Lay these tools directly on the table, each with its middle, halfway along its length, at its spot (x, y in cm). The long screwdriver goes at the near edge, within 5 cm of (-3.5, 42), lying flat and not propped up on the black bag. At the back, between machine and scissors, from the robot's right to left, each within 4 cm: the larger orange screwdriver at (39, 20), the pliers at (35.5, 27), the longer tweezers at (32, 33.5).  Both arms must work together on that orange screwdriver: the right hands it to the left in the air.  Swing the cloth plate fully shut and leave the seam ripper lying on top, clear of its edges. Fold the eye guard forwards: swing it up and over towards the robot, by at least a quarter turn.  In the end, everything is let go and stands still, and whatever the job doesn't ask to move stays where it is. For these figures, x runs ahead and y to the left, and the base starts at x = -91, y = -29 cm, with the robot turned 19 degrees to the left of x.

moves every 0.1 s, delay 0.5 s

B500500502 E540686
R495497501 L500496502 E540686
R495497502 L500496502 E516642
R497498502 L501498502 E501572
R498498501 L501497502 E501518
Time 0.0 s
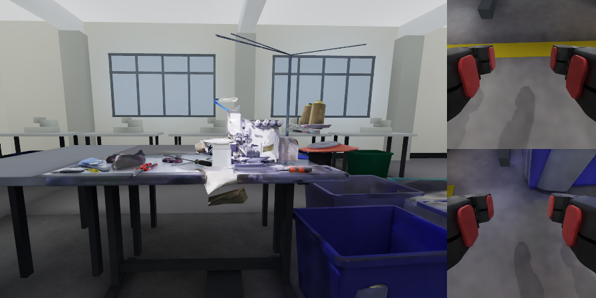C508 R607699393506569572600496496106e610639247 L390712397497566575600504500106e387640245 E502516

R497498501 L500497502
R498492501e499493501 L500492501e500493500
R499485501e500486500 L501485501e500486500
R499481500e501483501 L501480501e499483500
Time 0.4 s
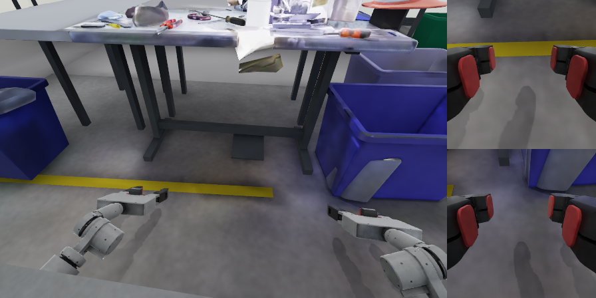C542 R622695370516569571598496482106e604634225 L408707404508566575599504487106e384636254 E508542

R500482501e500481500 L500481501e500481500
R500481500e499480500 L500481500e500480500
R500482500e500482500 L500482500e500482500
R499482500e500482500 L500482500e500482500
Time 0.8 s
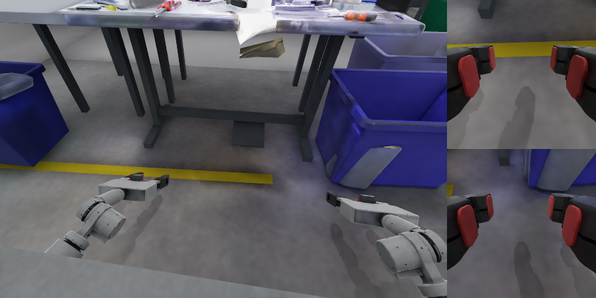C545 R622692370516569571598496482106e604632224 L408705404508566575599504487106e384634254 E508545

R500482500e500482500 L500482500e500482500
R500481500e500482500 L500482500e500482500
R499482500e500482500 L500482501e500482501
R499482500e500482500 L500481501e500482501
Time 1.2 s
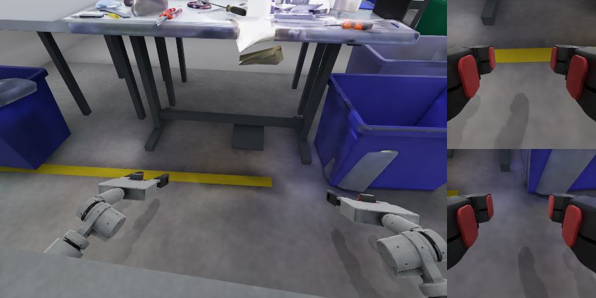C545 R632692376516569571598496482106e614632231 L418704411508566575599504486106e393633261 E508545

R499482500e500482500 L500481501e499482500
R500482500e500482500 L500482500e499482500
R500482500e500482500 L500482500e500482500
R500481501e500482501 L500481501e500482500
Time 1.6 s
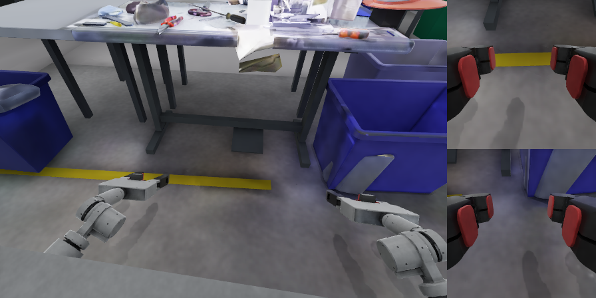C545 R633690374516569571598496482106e616630228 L420702408508566575599504486106e395632258 E508545

R499481501e500482500 L501481501e500482501
R499482500e499482500 L500482500e500482500
R500482500e500482499 L500482500e500482500
R500482500e500482500 L500481501e500482500
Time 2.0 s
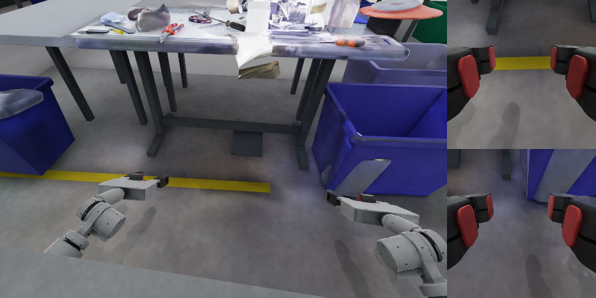C545 R629694373515569571599496484106e613634228 L416706406507566575599504488106e393635255 E508545

R500482500e500482500 L500481501e500482501
R500482500e500482500 L500482500e500482500
R499482500e500482500 L500482500e500482500
R499482500e500482500 L500481501e500482501
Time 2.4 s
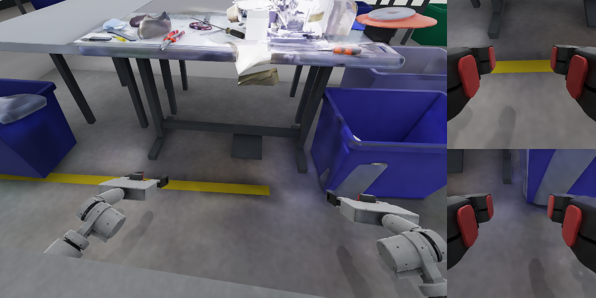C545 R630690377515569571599496483106e615630231 L417702409507566575599504487106e394632259 E508545

R500481500e500482500 L500481501e500482501
R500481500e500482500 L500482500e500482500
R500482500e500482500 L501482500e500482500
R499482500e500482500 L501481500e500482501
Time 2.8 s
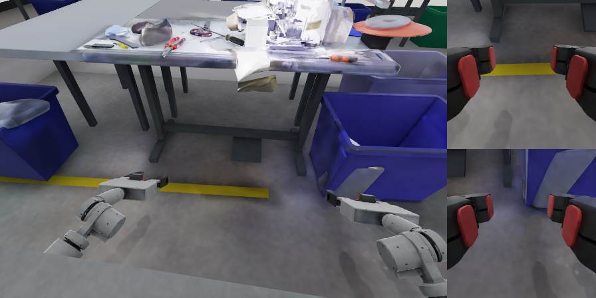C545 R630692374515569571598496483106e613632228 L417704408508566575599504487106e393633258 E508545

R499482500e500482500 L500481501e499482501
R500481501e500482500 L500482501e500482501
R500482500e499482500 L500482500e500482500
R500482500e499482500 L500482500e500482500
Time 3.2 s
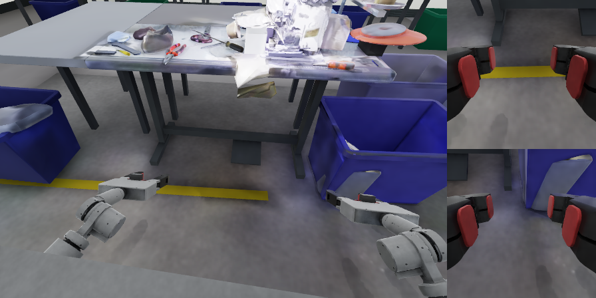C545 R633691377515569571598496483106e616631232 L419703411507566575599504487106e396632260 E508545

R500482500e500482500 L500482500e500482500
R499481500e500482500 L500481501e500482500
R499481500e500482500 L500481501e500482501
R500482501e500482500 L500482500e500482500
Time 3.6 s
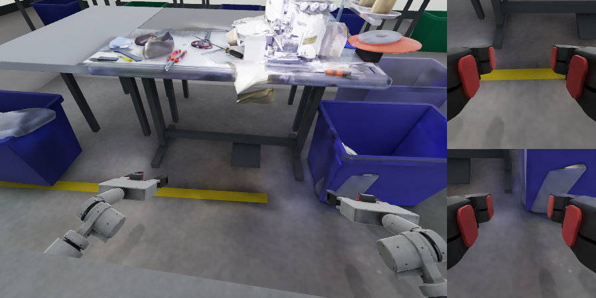C545 R629693370516569571598496483106e612632224 L415705404508566575599504487106e391634254 E508545

R500482501e500482500 L500482500e500482500
R499482500e500482500 L500482500e500482500
R500482500e500482500 L500482500e500482500
R500481500e500482500 L500481501e500482501
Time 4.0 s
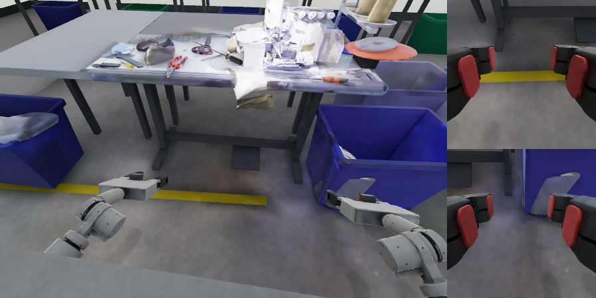C545 R630692372516569571598496482106e613632227 L417705407508566575599504487106e392634257 E508545

R499481500e500482500 L500481501e500482501
R499482500e500482500 L500482500e500482500
R500482500e500482500 L500482500e500482500
R500481500e500482500 L500482500e500482500
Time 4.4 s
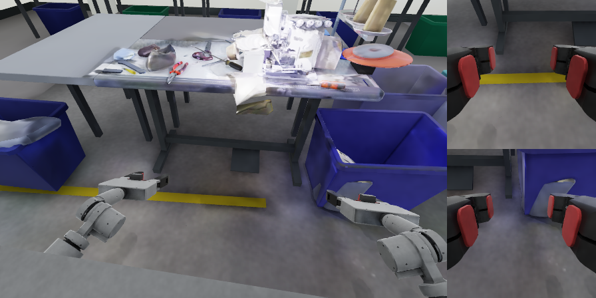C546 R632693373515569571599496484106e617633227 L418705404507566575599504488106e396634253 E508545

R500481501e500482500 L500482500e500482500
R500482500e500482500 L500482500e500482500
R499482500e500482500 L500482500e499482500
R499482500e500482500 L500482500e499482500
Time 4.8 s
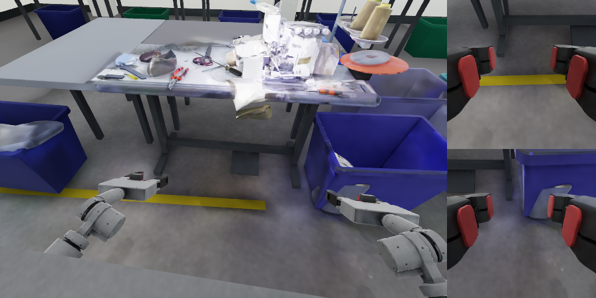C545 R630692372516569571598496482106e612631227 L417704408508566575599504486106e391633258 E508545

R499482500e500482500 L500482500e500482500
R500482500e500482500 L500482500e500482500
R500481501e500482500 L500482500e500482500
R500481500e500482500 L500482500e500482500
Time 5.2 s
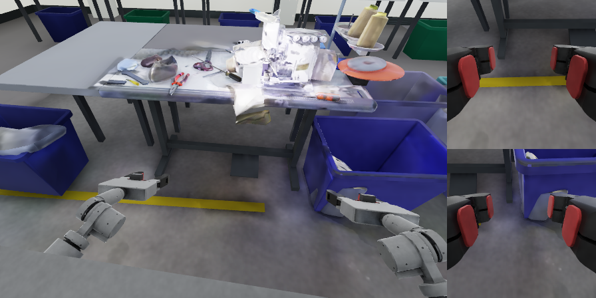C545 R631690374516569571598496483106e613630229 L417703409508566575599504487106e393632258 E508545

R500482500e500482500 L500482500e500482500
R499482500e500482500 L500482500e500482500
R499482500e500482500 L500482500e500482500
R499482500e500482500 L499482500e500482500
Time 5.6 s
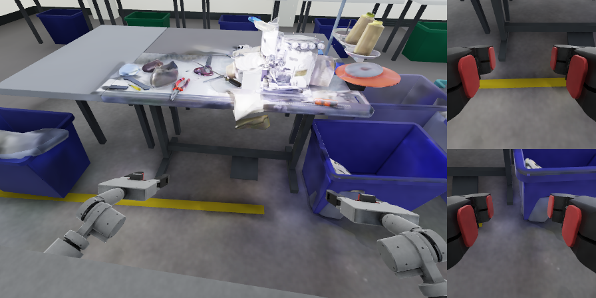C545 R628692373516569571598496482106e611632227 L415704407508566575599504486106e391633257 E508545

R500482500e500482500 L499482500e500482500
R500482501e500483500 L500483500e500483500
R499489500e499490500 L500490500e500490501
R499496500e499496500 L500496501e500496501
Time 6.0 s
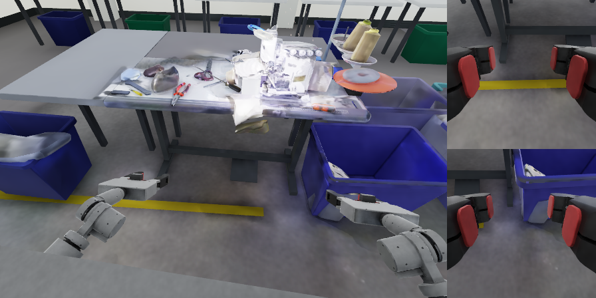C545 R632692374516569571598496483106e615632228 L419704408508566575599504486106e394634258 E508545

Re500499500 Le500499501
Re500499500 Le500499500
Re500499500 Le500499500
hold
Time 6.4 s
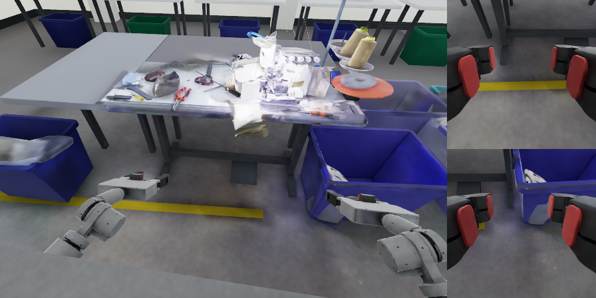C544 R628693372516569571598496482106e611634226 L415705407508566575599504486106e390635257 E508545

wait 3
R500492500e500492500 L500492500e500493500
R500485500e500485500 L500485500e500486500
R500482500e500482500 L500482499e500482500
R500482500e500482500 L500482500e500482500
R500482500e500482500 L500482500e500482500
R500482500e500482500 L500482500e500482500
R500482500e500482500 L500482500e500482500
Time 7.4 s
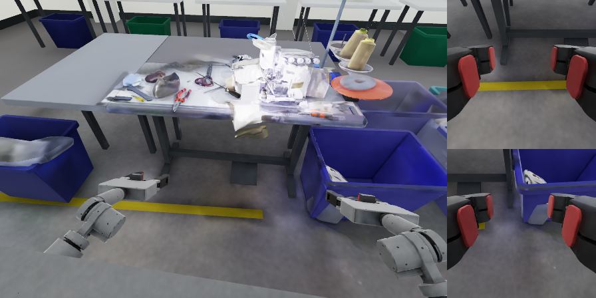C545 R629692372515569571598496483106e612631227 L416704406508566575599504487106e392633256 E508545

R500482500e500482500 L500482500e500482500
R500482500e500482500 L500482500e500482500
R500482501e500482500 L500482500e500482500
R500482500e500482500 L500482500e500482500
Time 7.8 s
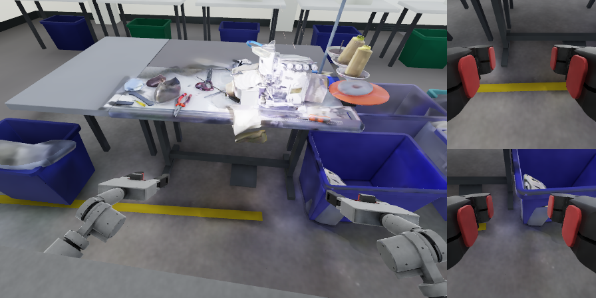C546 R630696366516569570598496482106e612636221 L417708402508566575599504486106e392638252 E508545

R500482500e500482500 L500482500e500482500
R500482500e500482500 L500482500e500482500
R500482500e500482500 L500482500e500482500
R500482500e500482500 L500482500e500482500
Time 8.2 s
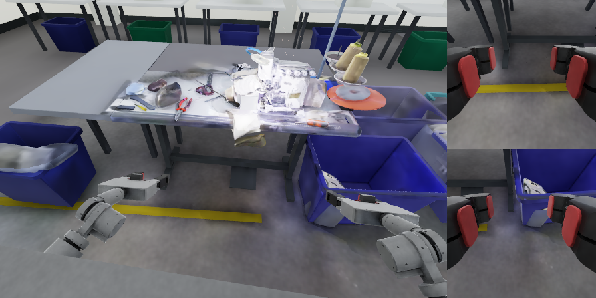C545 R631691372515569571598496483106e614630226 L418703406508566575599504487106e393632256 E508545

R500482500e500482500 L500482500e500482500
R500482500e500482500 L500482500e500482500
R500482500e500482500 L500482500e500482500
R500482500e500482500 L500482500e500482500
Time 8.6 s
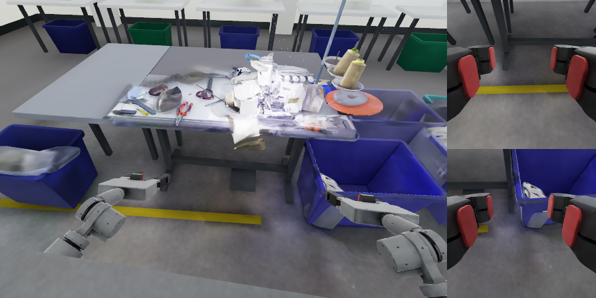C545 R627694370515569571598496483106e610634224 L414706404508566575599504487106e390636254 E508545

R500482500e500482500 L500482500e500482500
R500482500e500482500 L500482500e500482500
R500482500e500482500 L500482500e500482500
R500482500e500482500 L500482500e500482500
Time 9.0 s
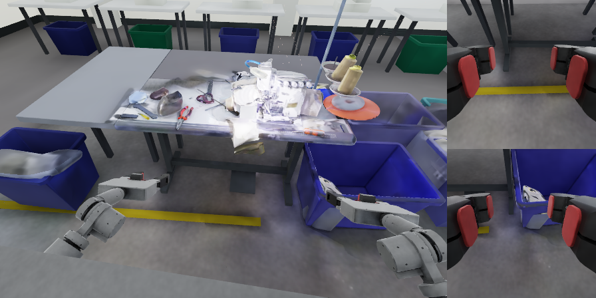C545 R625689377515569571598496483106e608629232 L412701411508566575599504487106e388631261 E508545

R500482500e500482500 L500482500e500482500
R500482500e500482500 L500482500e500482500
R500484500e500484500 L500484500e500484500
R500491500e500491500 L500492500e500491500
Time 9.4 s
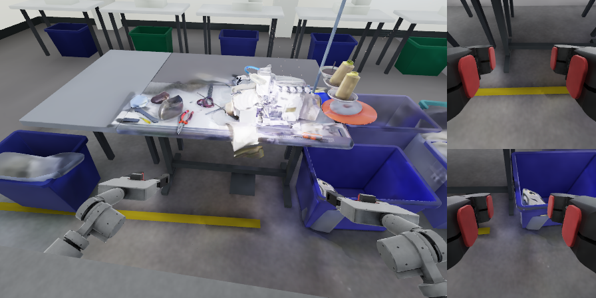C545 R631694372515569571598496483106e614633226 L418706406508566575599504487106e393635256 E508545

R500497500e500497500 L500497500e500497500
Re500500500 Le500500500
Re500500500 Le500500500
Re500500500 Le500500500
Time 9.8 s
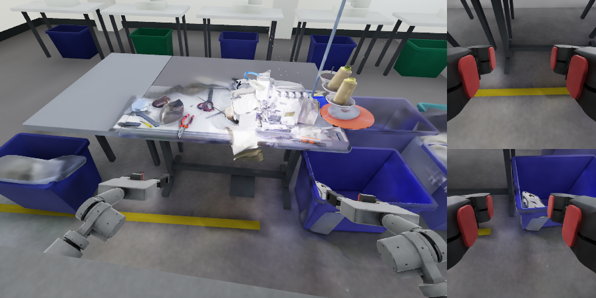C545 R630696373516569571598496482106e612637228 L417708409508566575599504486106e391638259 E508545

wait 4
R496496494499506504500 L505490502500503500500
R492493489497511509500 L511479505500506500500
R484486482495520516500e482499521 L519463510501510500500
R480481475493527521500e475496531 L525451512501513499500
R477478472493530523500 L528445514501515499500
R476479471493531524500 L529444513500515500500
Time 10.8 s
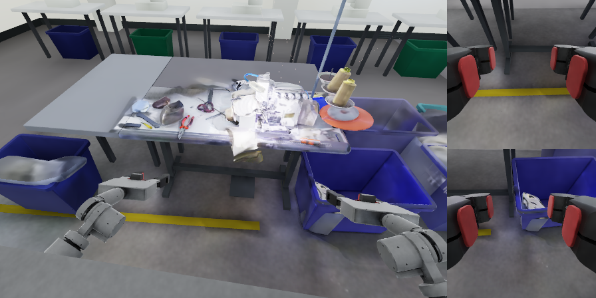C545 R629697372517570569598498479106e610637230 L417708409509566574599503485106e389638261 E508545

R475479470492531524500e479485543 L529443510501515500500
R475478470492530524500e489482542 L529442508501516499500
R477477471493530524500 L528443503500516499500
R476478471493531524500 L527442500501515500500
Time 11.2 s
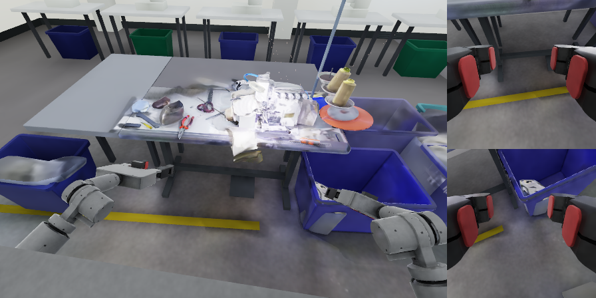C545 R621690363518580557581520445106e601636241 L427689414523564573595503468106e378633271 E508545

R475478471492531524500 L527442494501515500500
R476478471492530524500e501481529 L526443490501516499500
R479481476494526520500e509487520 L526442485501516499500
R484485479495521517500 L526442481500515499500
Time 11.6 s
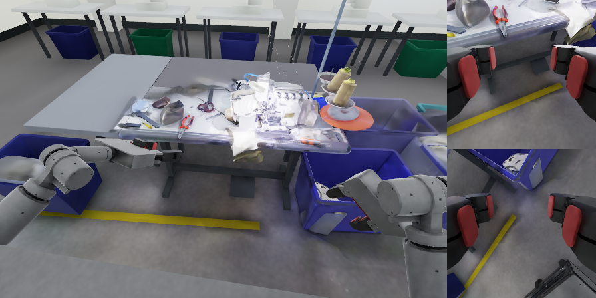C545 R612682350510591540538534414106e591629258 L439665418539564566585502447106e366622287 E508545

R489489485496515512500 L525443478500515500500
R492492490497510508500 L524444478501515500500
R496496496499505504500e511501500 L521451481501513499500
Re516505497 L518459484501511499500
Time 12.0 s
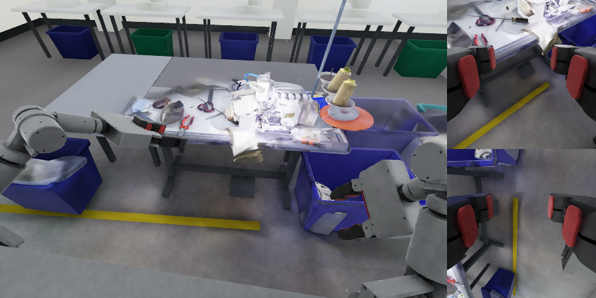C545 R602673338494595529485528405106e587622269 L451642414554562557571503429106e360607301 E508545

L513471488501508500500
L508480492500505500500
L504491496
Re508502498 L501497499
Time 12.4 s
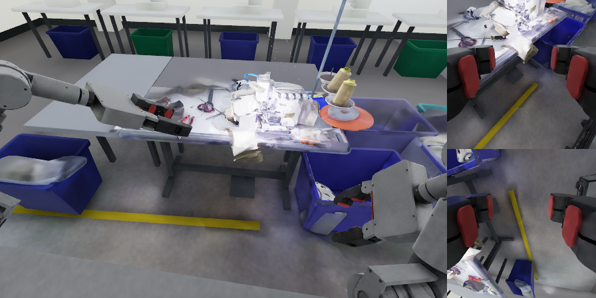C545 R598670334486595527467521408106e588620273 L461619405565561545554503416106e358594310 E508545

Re508502498
hold
hold
B505500500
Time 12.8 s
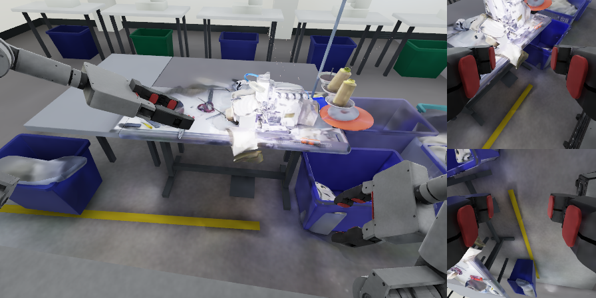C545 R598670334486595527467521408106e591621272 L464610402569561540548503412106e359587314 E508545

B510499500
B515499500
B518498499
B520498499
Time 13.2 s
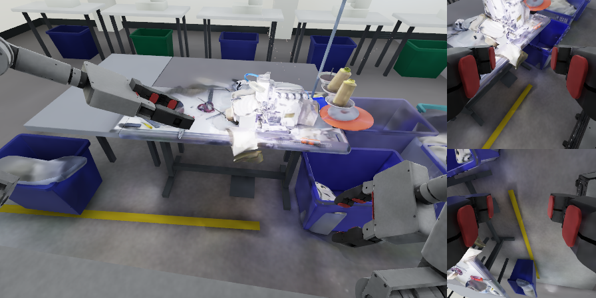C545 R598670334486595527467521408106e593621272 L464610402569561540548503412106e359587314 E508545

B520498499
B520497500
B520497500
B520497500
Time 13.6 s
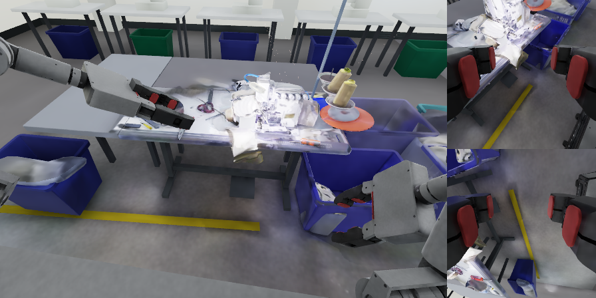C545 R598665336486595527468521408106e594616274 L464605404568561540548503413106e360582315 E508545

B520497499
B520497499
B520497499
B520497500
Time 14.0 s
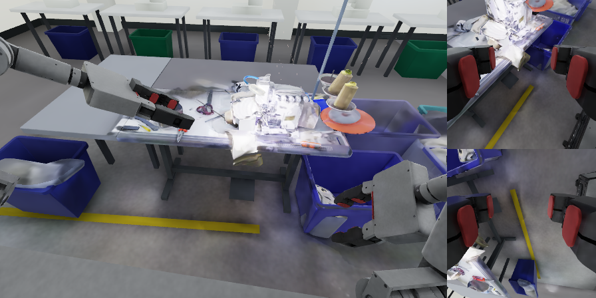C545 R599662339486595527468521408106e594613276 L464602406568561540548503413106e360579317 E508545

B520497500
B520497499
B520497499
B520497500
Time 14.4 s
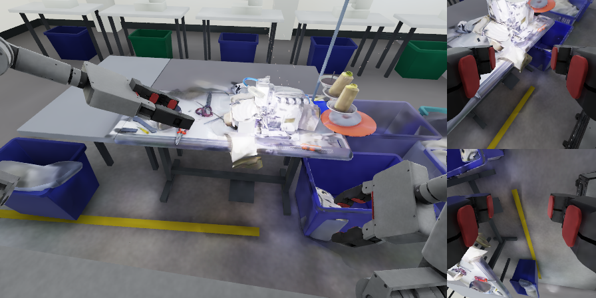C546 R598671334486595527467521408106e593623272 L464612402568561540548503412106e359588314 E508545

B520497499
B520497499
B520497499
B520497499
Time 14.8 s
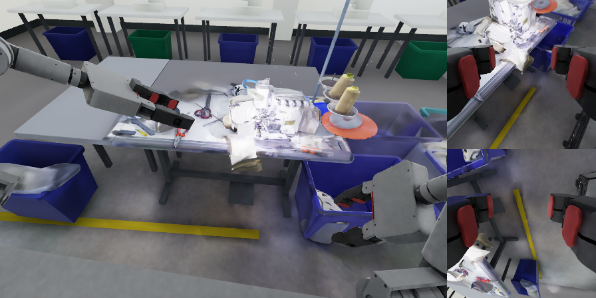C545 R596667333486595527467521408106e591618271 L462608401568561540548503412106e357584313 E508545

B520497499
B520497499
B520497499
B520497500
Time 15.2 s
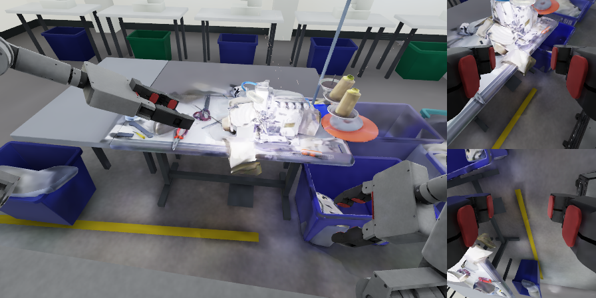C546 R601668336486595527467521408106e596619274 L467608404568561540548503412106e362585316 E508545

B520497500
B520497499
B520497499
B520497499
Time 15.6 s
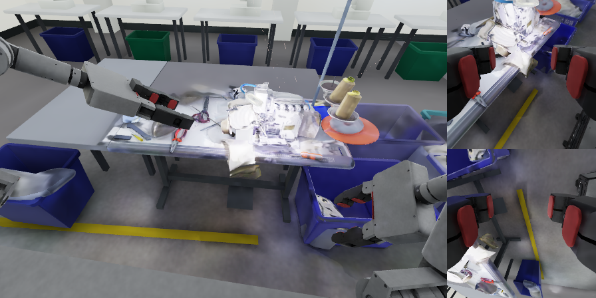C545 R599668334486595527467521408106e593619272 L465608403569561539547503412106e360584316 E508545

B520497499
B520497499
B520497499
B520497499
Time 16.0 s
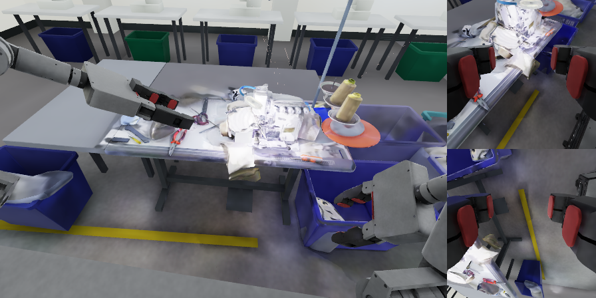C545 R601667333486595527467521408106e596619271 L466608401568561540548503412106e362584313 E508545

B520497499
B521497499
B521498499
B521498500
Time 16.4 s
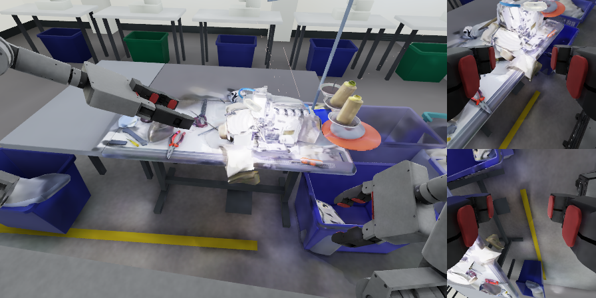C545 R595664335486595527466521408106e589615273 L461604405569561539547503412106e356581317 E508545

B520497499
B520497499
B520497499
B520497499
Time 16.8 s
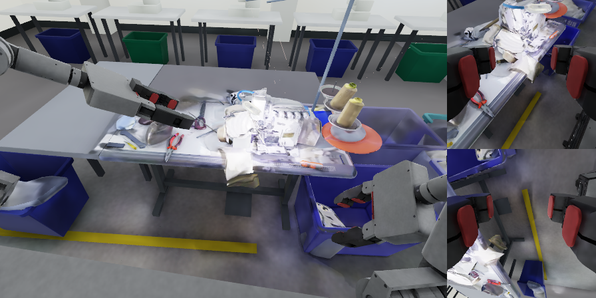C545 R600666337485595527468521408106e596617275 L465606403568561541549503413106e362583314 E508545

B520497499
B520497499
B520497499
B520497499
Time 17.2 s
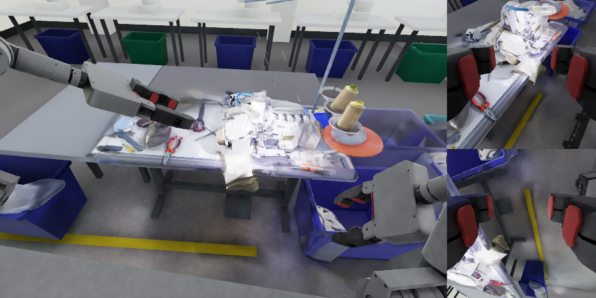C545 R600665340486595527468521408106e595616278 L465605407568561540549503413106e361582318 E508545

B520497499
B520497500
B520497500
B520497499
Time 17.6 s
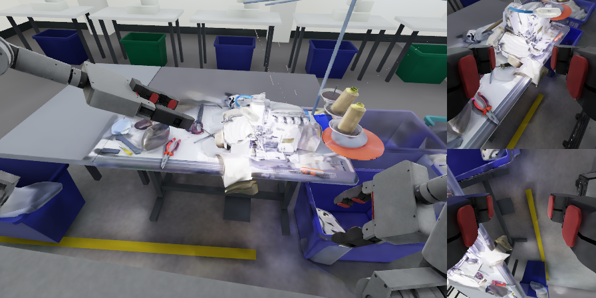C545 R601668333485595527468521408106e596619270 L466609399568561540549503413106e362585310 E508545

B520497499
B520497499
B520497499
B520497499
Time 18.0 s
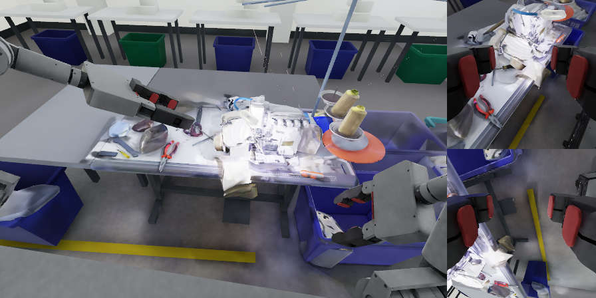C545 R600666334486595527467521408106e595618271 L465607402568561540548503412106e361583313 E508545

B520497499
B520497499
B520497499
B520497499
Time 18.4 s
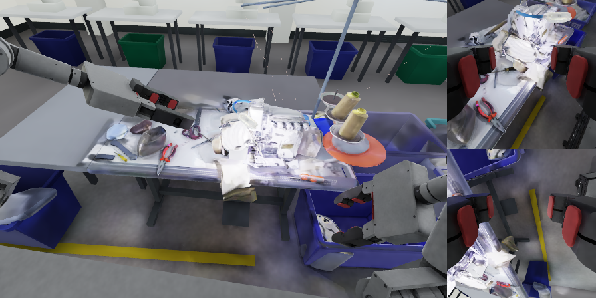C545 R600667337486595527467521408106e595619275 L465608405568561540548503412106e361584317 E508545

B520497500
B520497500
B520497499
B520497499
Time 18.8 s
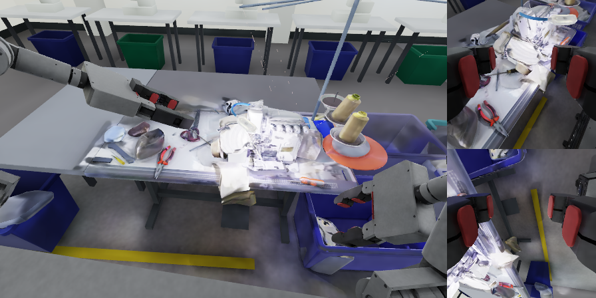C545 R603670333486595527467521408106e598621271 L468611401568561540548503412106e364587313 E508545

B520497499
B520497499
B520497499
B521497499
